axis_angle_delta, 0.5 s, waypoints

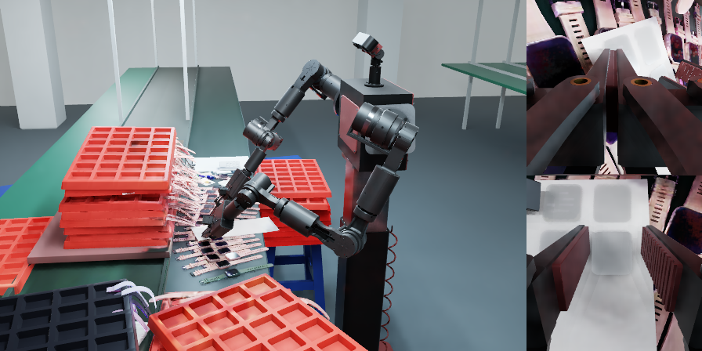R 517 31 38, 59 16 -79, 27 -96 0, 40. L 540 118 33, 36 -67 -65, -19 -73 66, 0. Camera 510 1776 855, -10 -93 -34, -99 10 0

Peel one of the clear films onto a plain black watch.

right position: 0.1 0.2 -0.5; rotation: 0.89 -0.24 -0.40 0.6; gripper: 4.2
left rotation: -0.66 0.16 0.74 0.3
